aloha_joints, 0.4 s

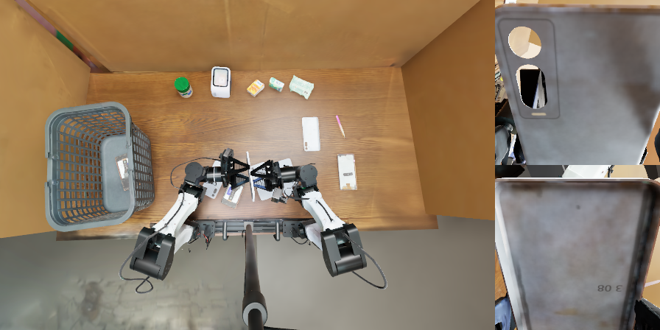R joints 16 79 24 61 -80 -64, 205 -18 250, -10 99 3, 35 1 93, 81. L joints -18 77 25 49 70 -109, 224 8 242, 2 -100 -1, 35 0 94, 95. Camera 141 1 1019, 15 0 -99, 0 -100 0
[-0.308, 1.342, 0.432, 0.855, 1.222, -1.897, 1.00, 0.276, 1.384, 0.416, 1.066, -1.390, -1.114, 0.85]

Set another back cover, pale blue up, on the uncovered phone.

[-0.308, 1.347, 0.431, 0.875, 1.208, -1.917, 1.00, 0.276, 1.384, 0.416, 1.066, -1.390, -1.114, 0.81]
